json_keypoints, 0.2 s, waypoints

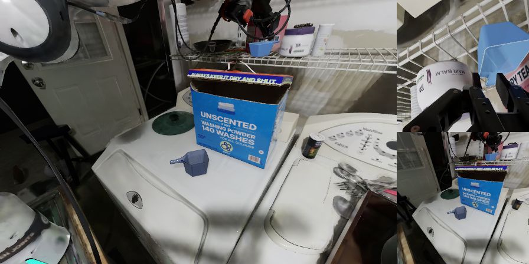R 856 -218 386, 65 -11 -76, 40 89 21, 26. Camera 199 -485 436, 58 59 -57, 67 -73 -7
{"arm": {"points": [779.0, -204.2, 476.3, 847.2, -238.4, 380.8, 865.7, -197.2, 390.4]}}

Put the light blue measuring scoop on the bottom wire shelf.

{"arm": {"points": [733.8, -195.5, 523.1, 791.0, -246.9, 421.5, 825.9, -170.0, 438.7]}}
